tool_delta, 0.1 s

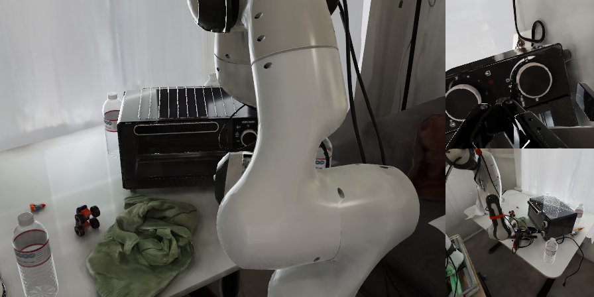R 63 699 1080, 8 27 96, -25 94 -25, 65. Camera 767, 0 49 87, 100 0 0

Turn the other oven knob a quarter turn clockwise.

R493461444503501501499
